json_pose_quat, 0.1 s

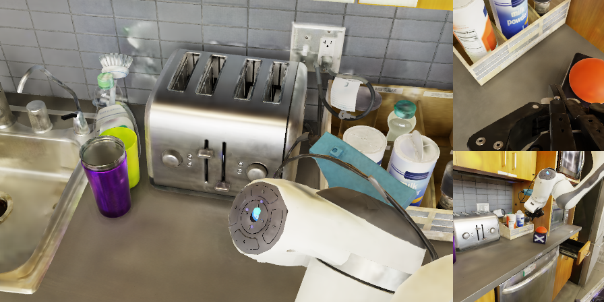R 528 139 196, 62 -32 -71, -50 -87 -4, 0. Camera 14 167 818, 68 25 -69, 35 -94 0
{"arm": {"position": [0.528, 0.139, 0.196], "rotation": [0.080, 0.893, -0.245, 0.369], "gripper": 0.000}}

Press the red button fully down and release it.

{"arm": {"position": [0.502, 0.080, 0.198], "rotation": [0.100, 0.897, -0.270, 0.335]}}
